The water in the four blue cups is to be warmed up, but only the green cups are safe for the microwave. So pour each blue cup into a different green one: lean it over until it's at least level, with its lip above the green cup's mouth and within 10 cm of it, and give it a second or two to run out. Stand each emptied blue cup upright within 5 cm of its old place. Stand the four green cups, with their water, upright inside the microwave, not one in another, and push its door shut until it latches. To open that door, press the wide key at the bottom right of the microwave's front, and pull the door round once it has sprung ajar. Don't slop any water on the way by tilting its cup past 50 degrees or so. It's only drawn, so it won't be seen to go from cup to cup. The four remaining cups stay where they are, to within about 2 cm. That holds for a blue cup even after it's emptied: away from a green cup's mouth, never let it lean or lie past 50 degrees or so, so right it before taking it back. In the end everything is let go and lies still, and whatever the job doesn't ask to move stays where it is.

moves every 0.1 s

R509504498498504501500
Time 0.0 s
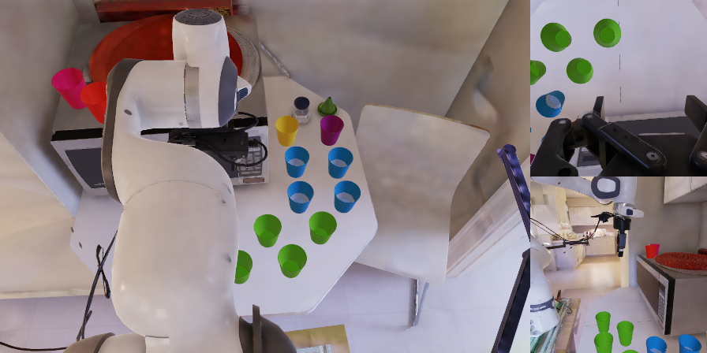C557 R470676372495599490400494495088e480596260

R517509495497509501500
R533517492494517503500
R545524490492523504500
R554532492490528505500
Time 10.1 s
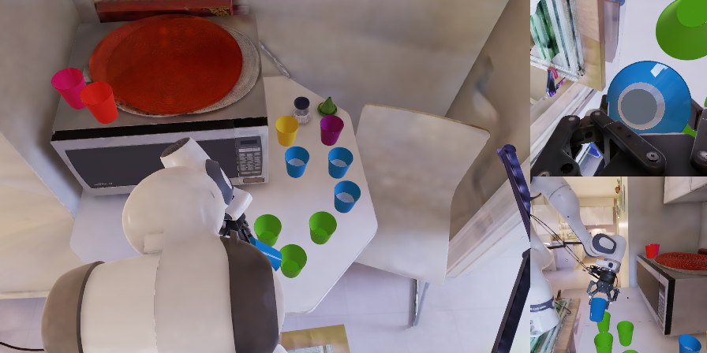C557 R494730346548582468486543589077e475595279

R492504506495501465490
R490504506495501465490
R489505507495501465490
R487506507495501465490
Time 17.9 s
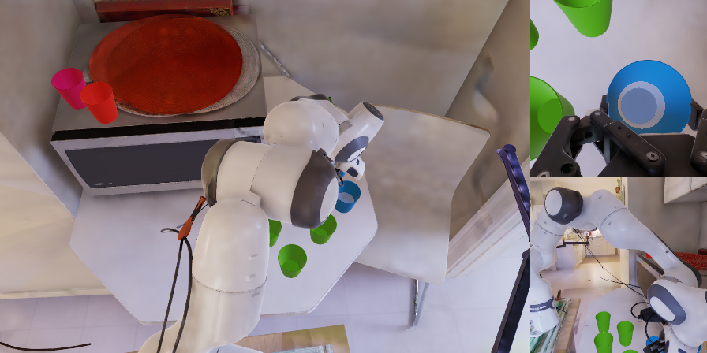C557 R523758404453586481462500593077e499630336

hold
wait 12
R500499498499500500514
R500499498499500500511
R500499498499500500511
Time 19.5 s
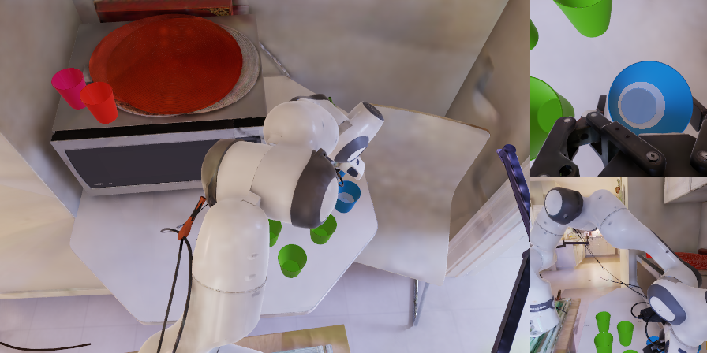C557 R523758404453586481462500593082e499630336

R500499498499500500506
hold
hold
hold
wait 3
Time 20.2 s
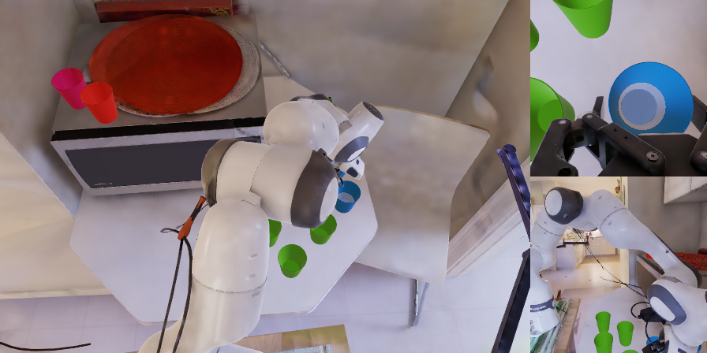C557 R523758404453586481462500593088e499630336

hold
R511493504
R520487508
R524468514500503499500
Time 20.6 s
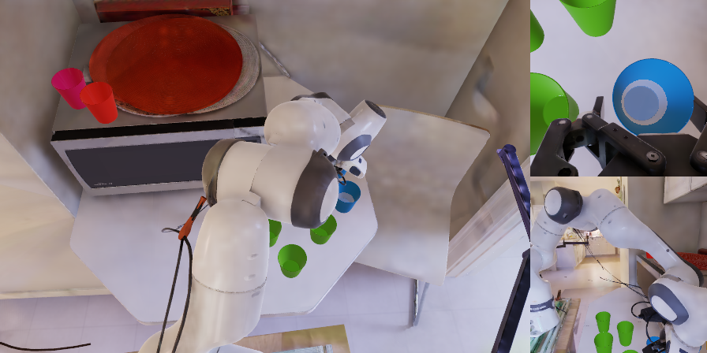C557 R525756404453586480462501593088e500629336

R524453519501505500500
R516460528501515500500
R508471536501524500500
R501486542501531501500
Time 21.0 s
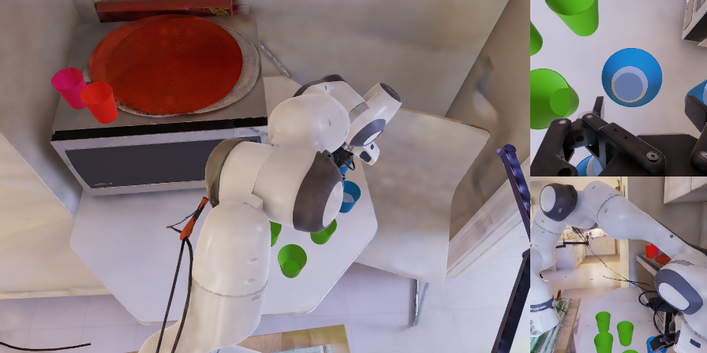C557 R531745409453587485472502596088e501628334

R496496546501535502500
R498501549502537501500
R500503552503538500500
R500504549503535500500
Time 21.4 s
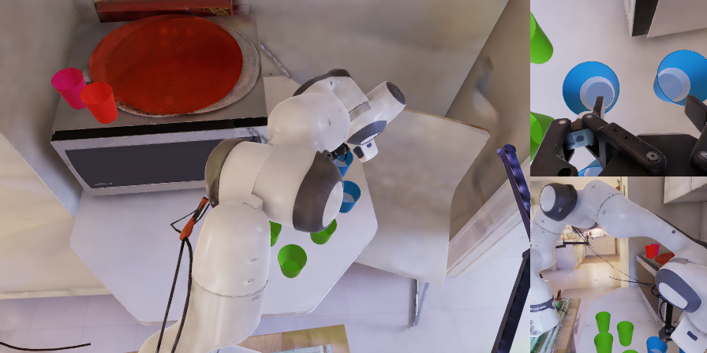C557 R530742422450587503510502599088e500627334

R499505545502532500500
R498506535502525500500
R499507528502520500500
R500507519502514500500
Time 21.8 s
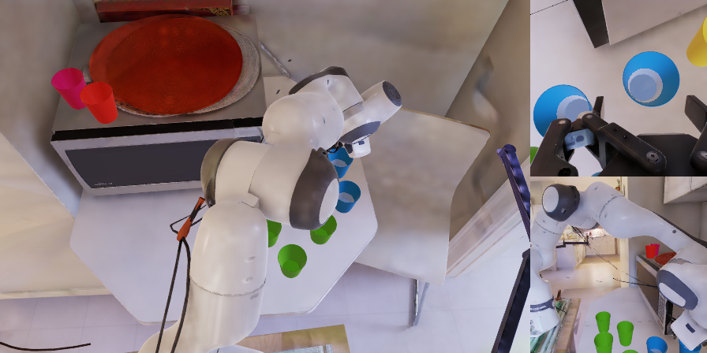C557 R529742430452587513531502595088e499628335

R501507513502509500500
R502507510503506500500
R502506509503505500500
R502506509503504499500
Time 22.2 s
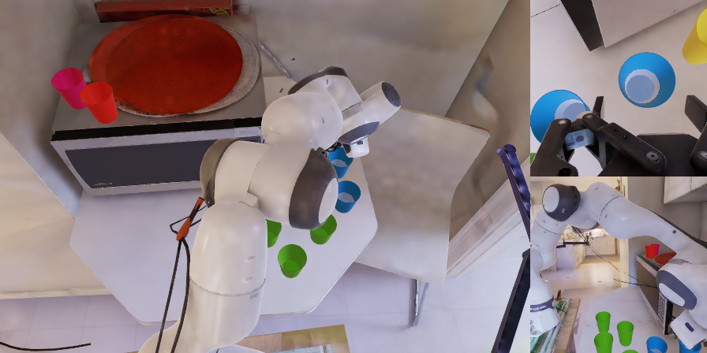C557 R529742432453587516536503593088e499628335

R502506508503504499500
R501506507502503500500
R499505504
R499503503
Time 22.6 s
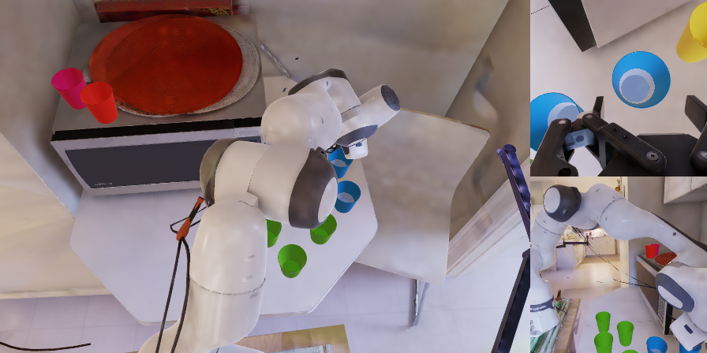C557 R529743433453587518539501592088e499628336

hold
hold
R500498501
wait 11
R498510499
R497520500
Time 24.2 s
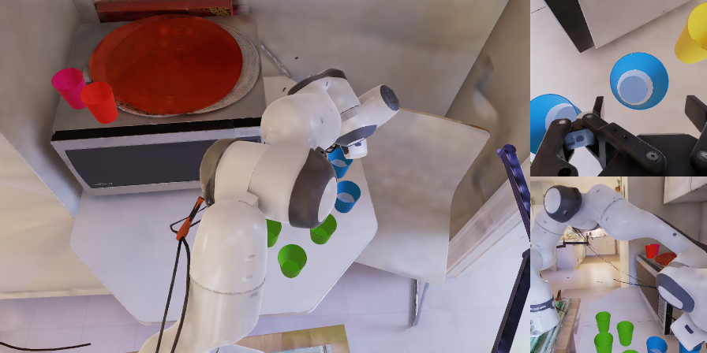C557 R529744434453586519539501592088e499629336

R495531501
R494541502
R490538505
R486531508
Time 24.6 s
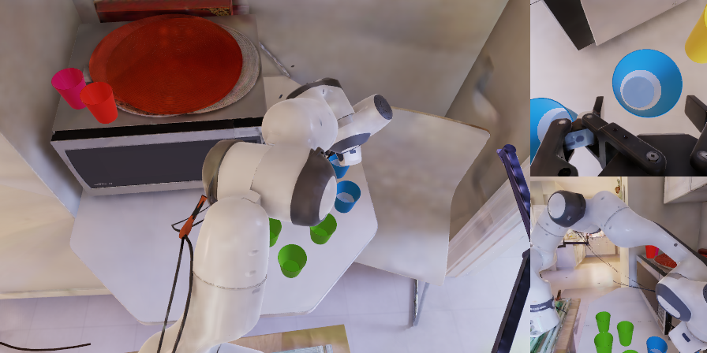C557 R526752434453586518538501592088e499632338

R483522510
R482515512
R488510510
R494507507
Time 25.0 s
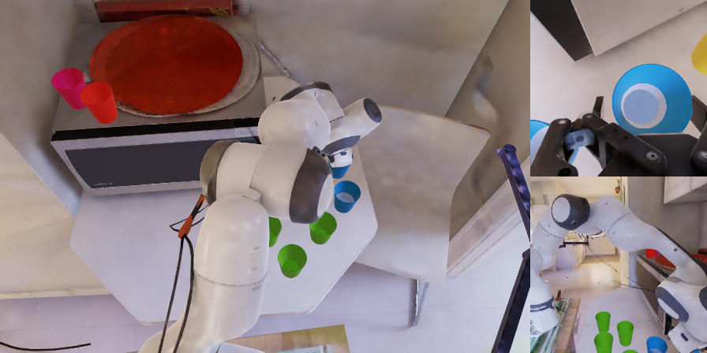C557 R521756436452586518537501593088e498634340

R499506504500501498460
R501506503500501498460
R501506503500501498460
R501506502500501499460
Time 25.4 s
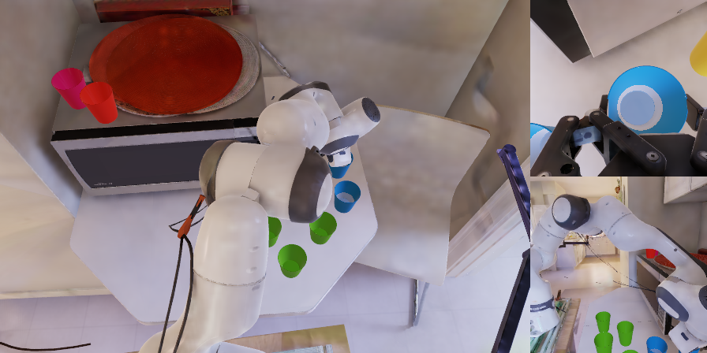C557 R521756437453586519538500593078e498634340

R501506501500501499460
R501506501500501499460
R501506500
R501506500
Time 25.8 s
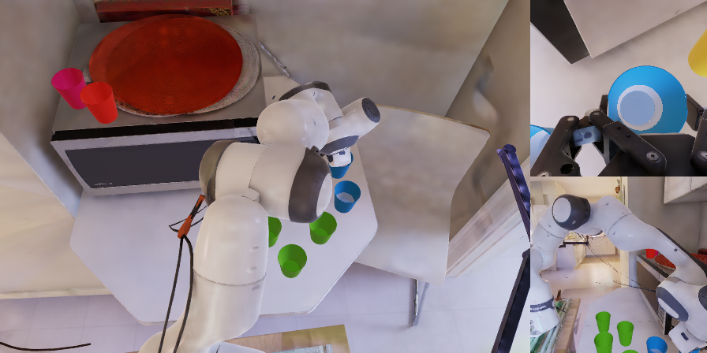C557 R521756437453586520538500592078e498634340

R501506500
R501506500
R502493499
R504480498
R504459497
R503439496
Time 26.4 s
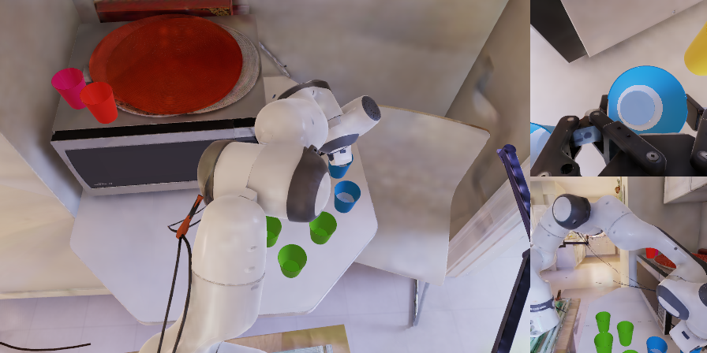C557 R522753438454586521539498592078e497632339

R499420485498499498490
R495409471495498497490
R491418445493496494490
R487432423491495491490
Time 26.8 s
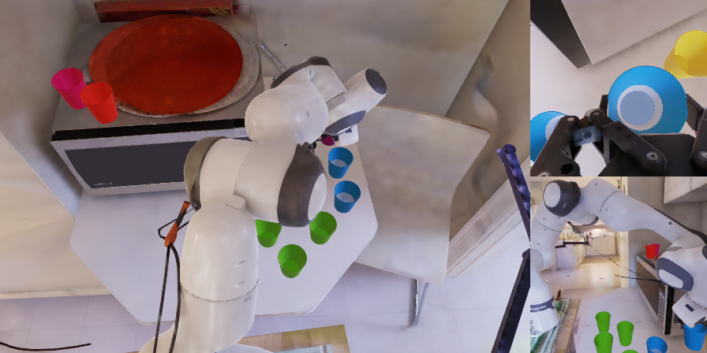C557 R524735438458589521537496593078e494624333

R484457405490494489490
R482476395489494487490
R482490393490494485490
R482497393491494484490
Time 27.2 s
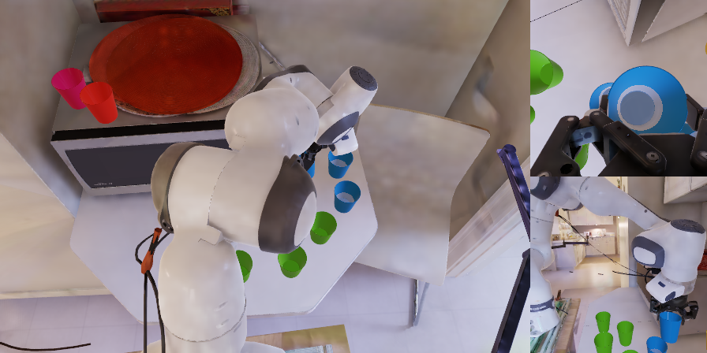C557 R522727412472596508530501595078e487608316

R482498395492494485490
R482497397494494485490
R484495407495494487490
R484494416496495488490
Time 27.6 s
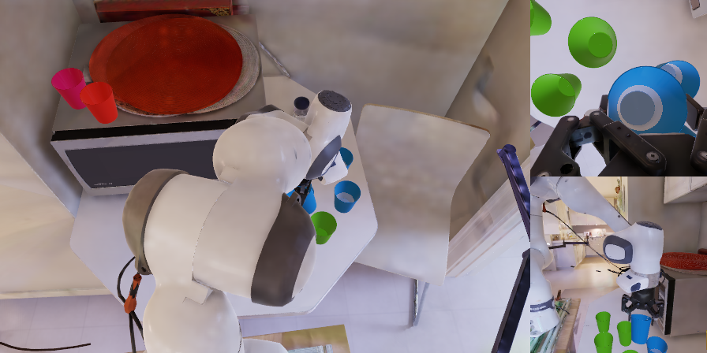C557 R520729389486599499525504597078e485600300

R486493434498496491490
R489493448499497493490
R492493466500498496490
R495493478501499497490
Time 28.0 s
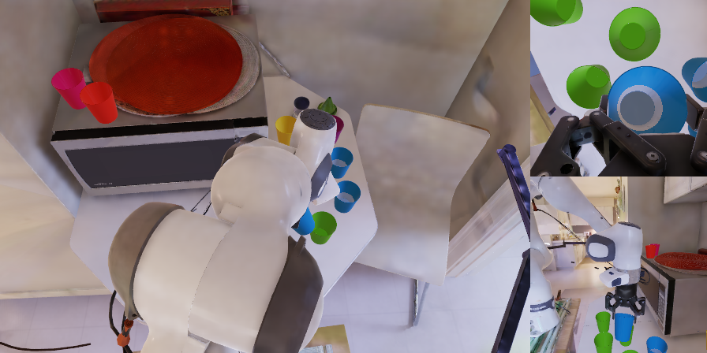C557 R517729374493600496522506597078e486596286

R498493487
R500494490
R500494491
R501495491
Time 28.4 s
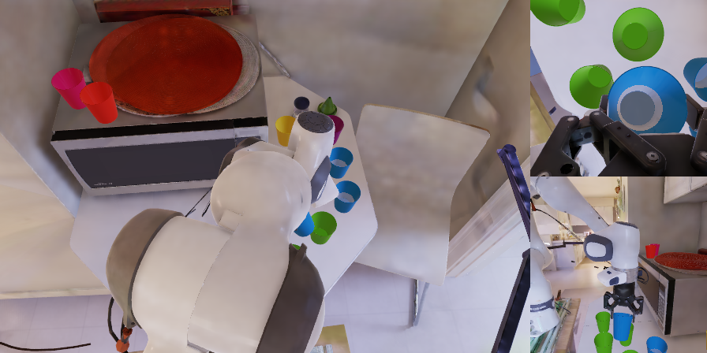C557 R517729373494600496521505598078e486596283

R500495492
R500495494
R500497496
R501498498
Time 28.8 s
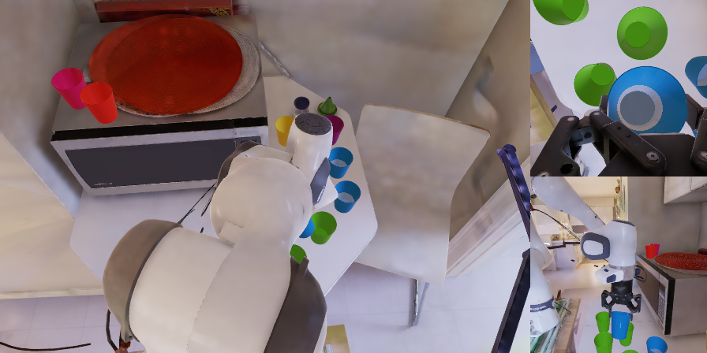C557 R517727371495600497521504598078e486596280

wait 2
R501502501
R501502501
R501502501
R501502501
R501502501
R501502501
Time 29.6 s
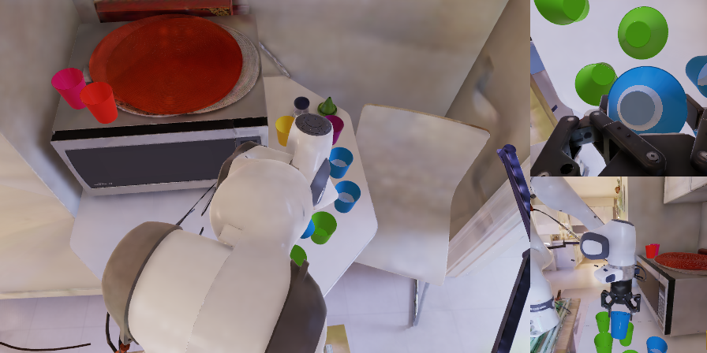C557 R517727371495600497521504598078e486595280

hold
hold
R501500502
R501499502
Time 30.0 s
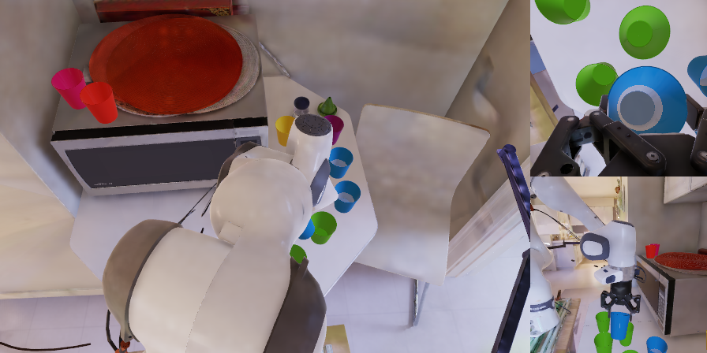C557 R517728371495600496521504598078e486596280

R501499502
R500499502
hold
hold
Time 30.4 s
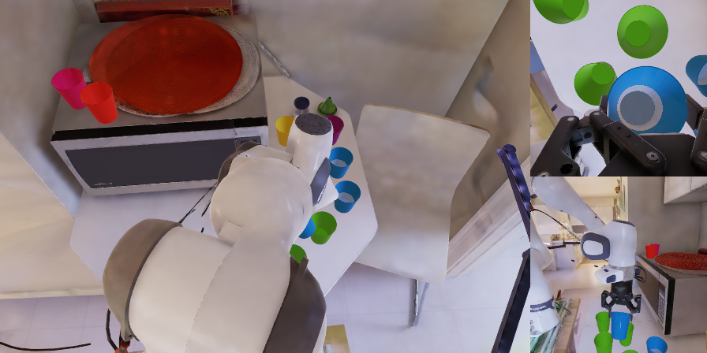C557 R517727371496600497521504598078e486596281

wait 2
R496501501498498496490
R492502503496497492490
R486504505493494485490
R481505506491492479490
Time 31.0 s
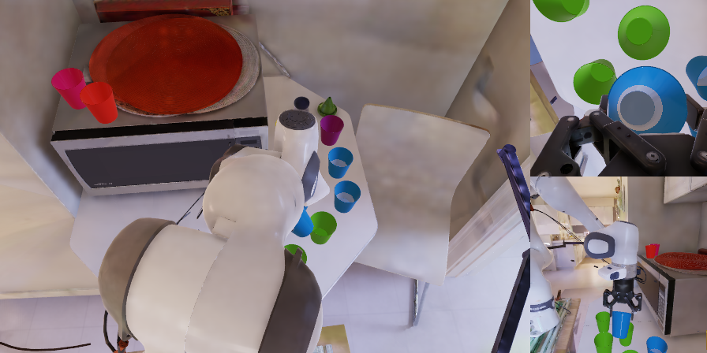C557 R515728372505600493518506598078e484596282

R483507506488490474490
R486507505487490472490
R492506504486489470490
R498505504486489469490
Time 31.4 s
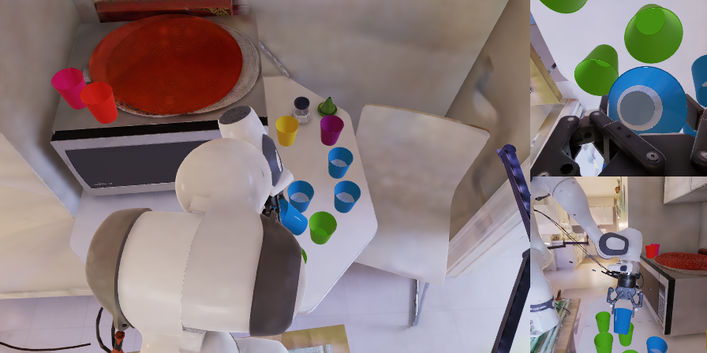C557 R510730373533593484509514599078e481597289

R500504505487489469490
R500502506487489469490
R499501507487488468490
R499500507487488468490
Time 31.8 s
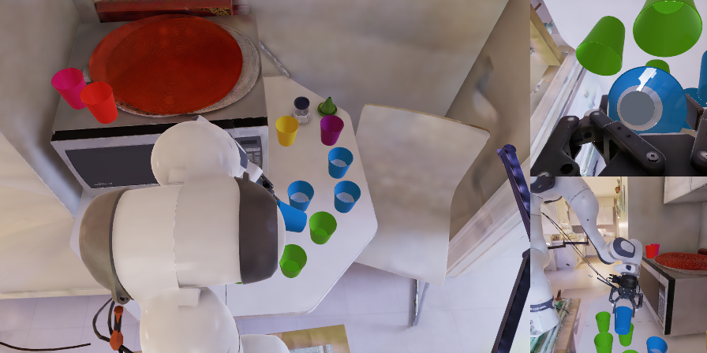C557 R509731373562576479503525597078e475600300

R498499507487488468490
R497499507487488467490
R496497507487488467490
R495497508487487467490
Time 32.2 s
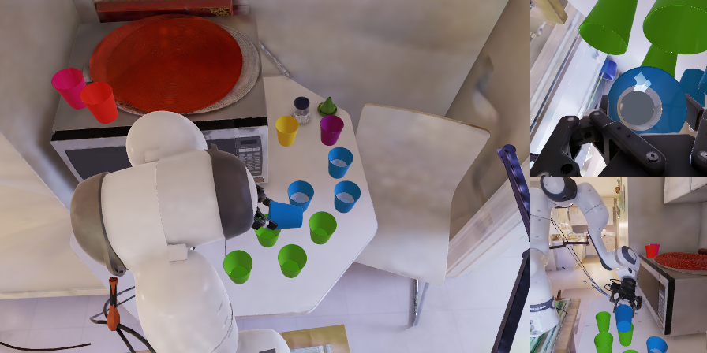C557 R507732374584550480500537593078e468606313

R495496508488488470490
R495496508489489472490
R497495507492492477490
R499494507494494482490
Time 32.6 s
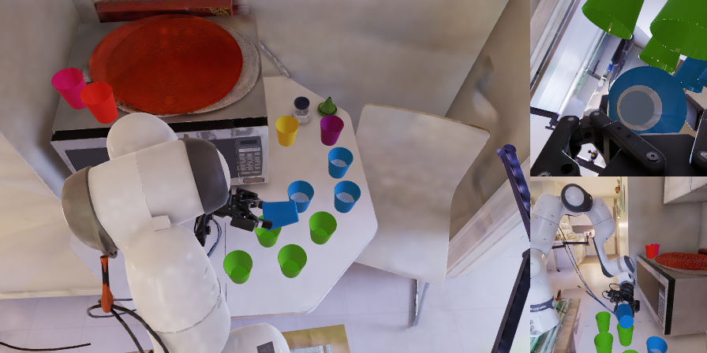C557 R505732375595528484501546589078e460613322

R500493506497496488490
R502492505498497492490
R502490504499498495490
R502489503500499496490
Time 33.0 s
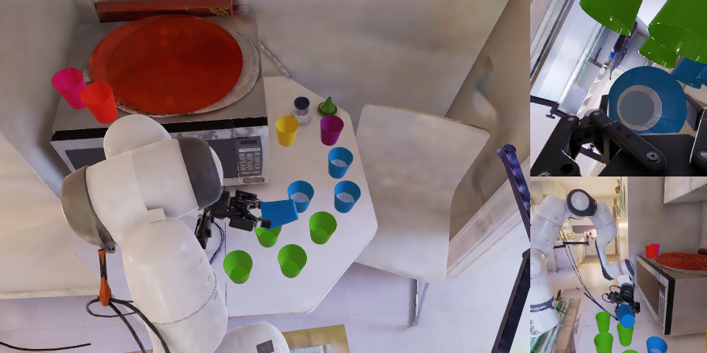C557 R505733376597521486502548587078e457617325

R502490502500499497490
R502490501500499497490
R501492501
R501494500
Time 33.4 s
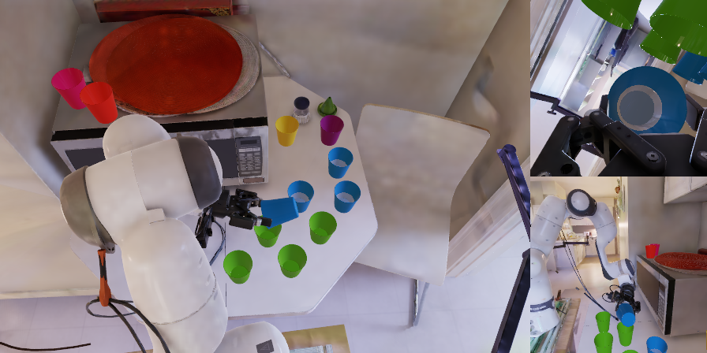C557 R505731376597518486503548588078e456617325

R501496500
R501498500
R501499499
hold
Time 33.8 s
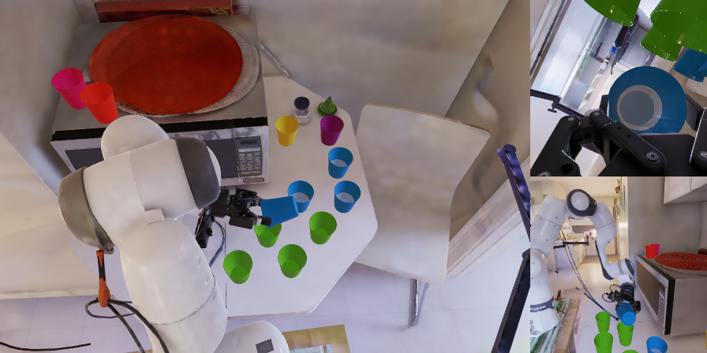C557 R505731376598517487503548588078e456617325

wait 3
R501500499501501505490
R503500498503503509490
R505501497506506517490
R507504495509509524490
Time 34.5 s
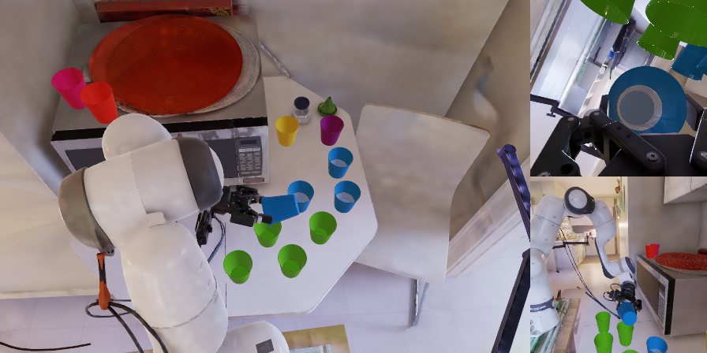C557 R506730378596523486502545589078e458614323

R508505492511512530490
R509505490511513534490
R507504489512513535490
R505503489513513536490
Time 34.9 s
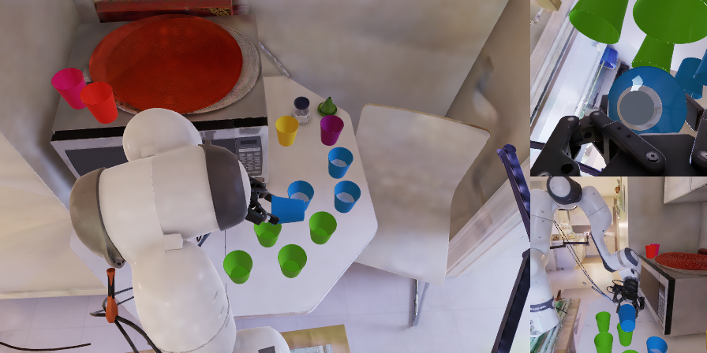C557 R509731377586547480502536593078e467607315

R502502489513513536490
R500502489513513536490
R499501491514513535490
R498500492514512535490
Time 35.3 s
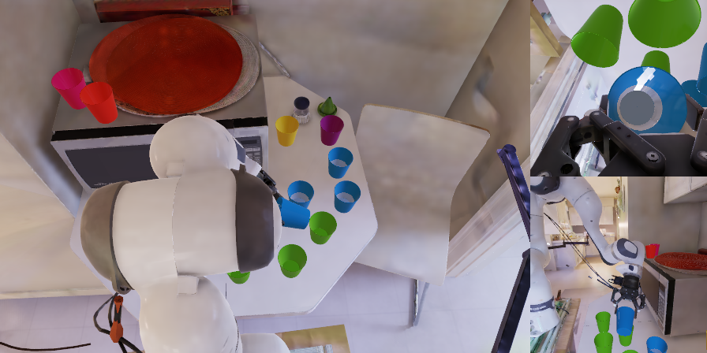C557 R511731375559577478506524597078e476600301

R497498493515512535490
R497496494515512534490
R500494495516512534490
R503492495516513533490
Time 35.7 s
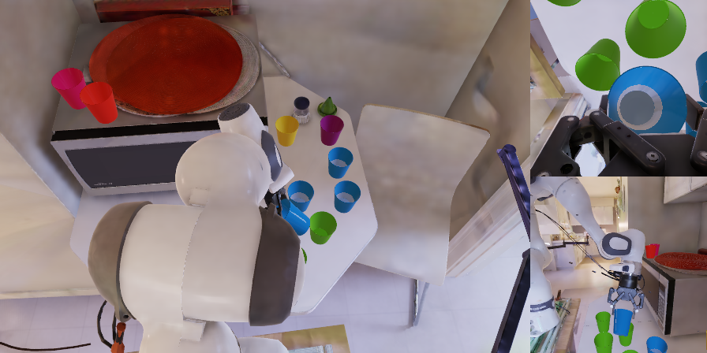C557 R512730373528595483512515598078e481597290

R509491501516513533490
R514489507516513532490
R515489536516512528490
R515489563514511524490
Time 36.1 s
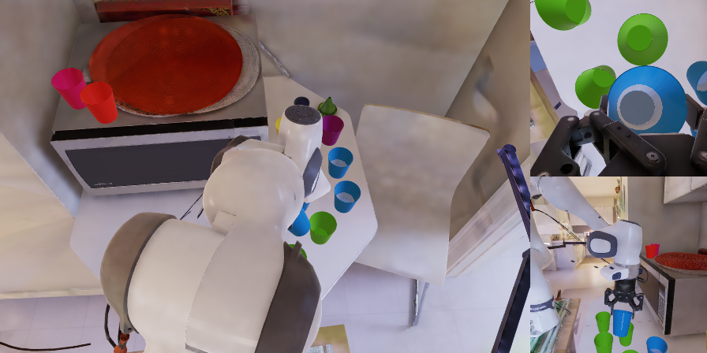C557 R514726375494600495521506597078e485596285

R514490587512510520490
R516494600509508518490
R516499604506507518490
R518502605505507518490
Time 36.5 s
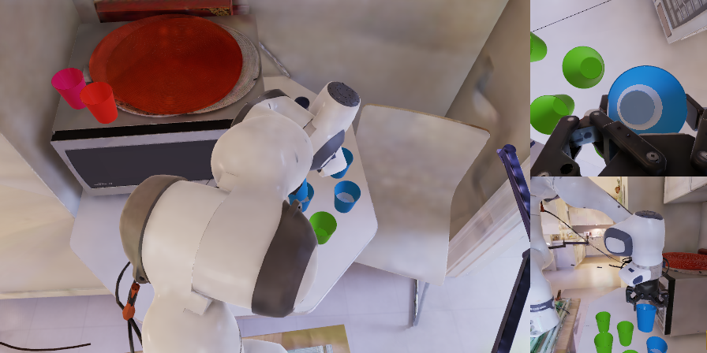C557 R516721399475596508529500596078e486600300

R519505605505507518490
R518506605506507519490
R516523594506506517490
R514538584505505516490
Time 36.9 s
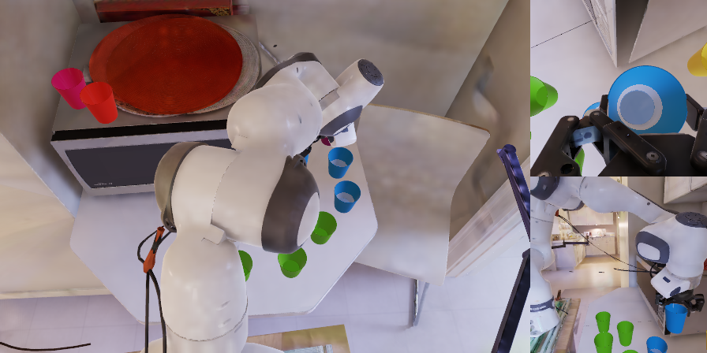C557 R519720422462591515535499594078e489609318

R510556560503503511490
R507567542502502508490
R504569527501502506490
R503567520502502504490
